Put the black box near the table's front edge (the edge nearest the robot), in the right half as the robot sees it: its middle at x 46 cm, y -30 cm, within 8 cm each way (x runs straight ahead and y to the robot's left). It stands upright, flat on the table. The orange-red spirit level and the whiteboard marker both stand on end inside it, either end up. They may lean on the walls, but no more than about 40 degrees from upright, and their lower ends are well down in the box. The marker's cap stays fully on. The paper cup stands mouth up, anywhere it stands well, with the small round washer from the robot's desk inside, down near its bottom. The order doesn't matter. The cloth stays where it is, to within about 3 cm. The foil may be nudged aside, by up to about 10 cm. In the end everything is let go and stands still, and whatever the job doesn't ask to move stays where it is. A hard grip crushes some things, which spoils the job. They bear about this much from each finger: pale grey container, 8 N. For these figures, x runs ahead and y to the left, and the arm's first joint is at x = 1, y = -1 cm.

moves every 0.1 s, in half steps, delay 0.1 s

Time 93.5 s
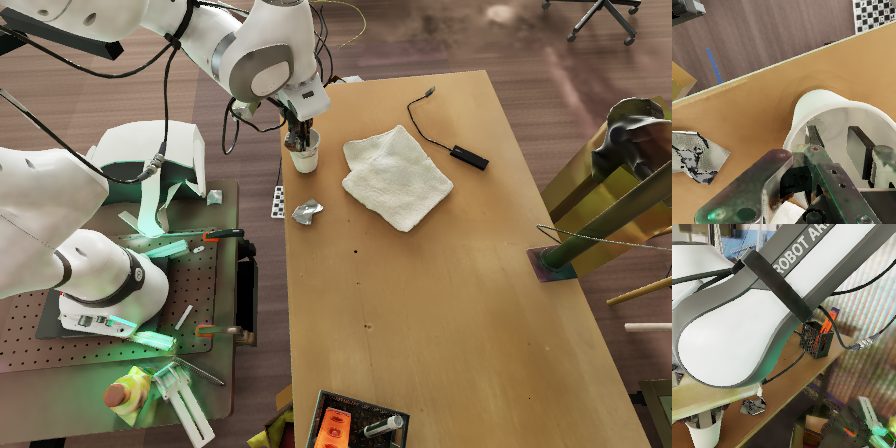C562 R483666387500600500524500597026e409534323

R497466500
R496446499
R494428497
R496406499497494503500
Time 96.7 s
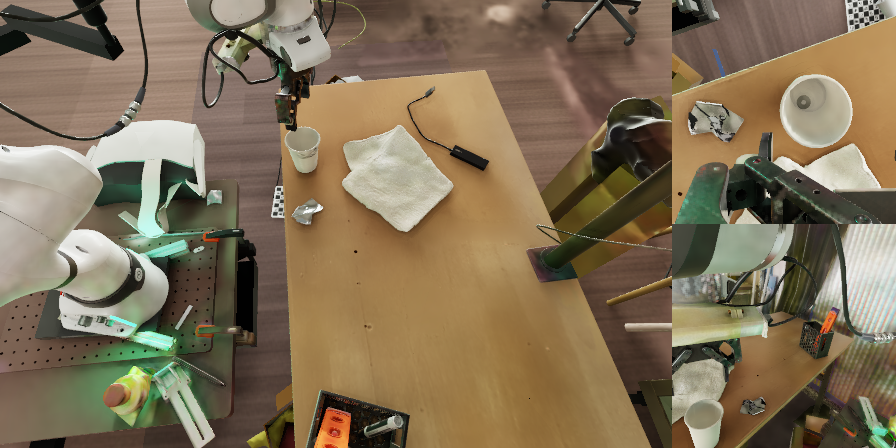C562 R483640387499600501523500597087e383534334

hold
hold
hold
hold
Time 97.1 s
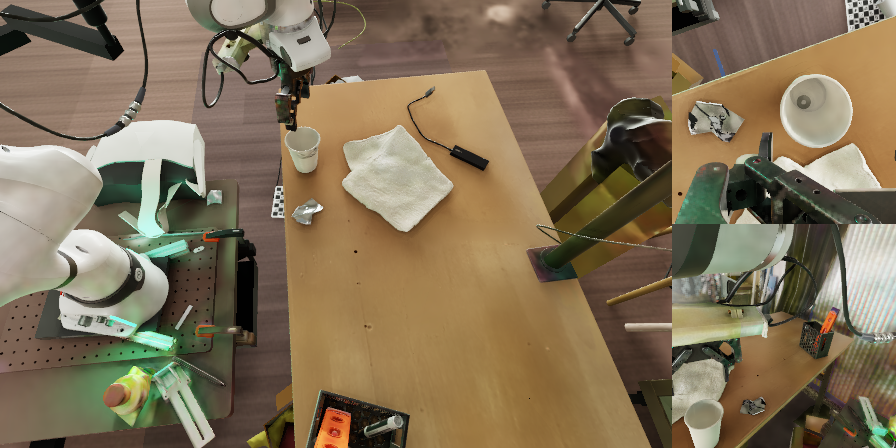C562 R483640387499600501523500597087e383534334

hold
hold
hold
hold
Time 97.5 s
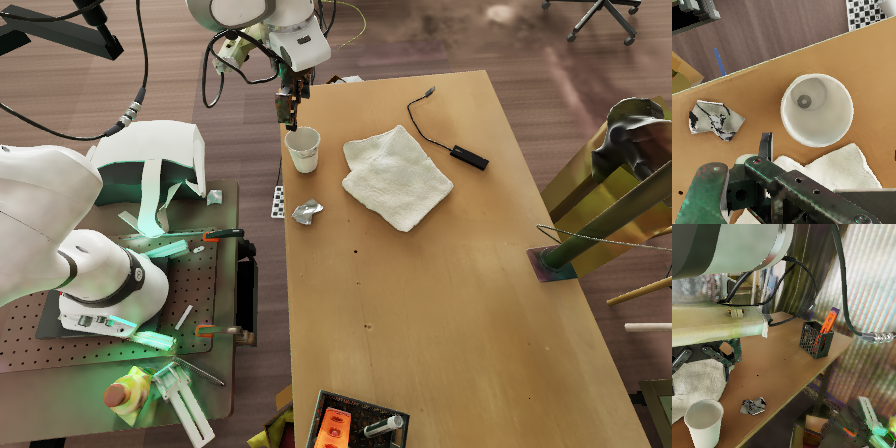C562 R483640387500600500522500597087e383534334

done
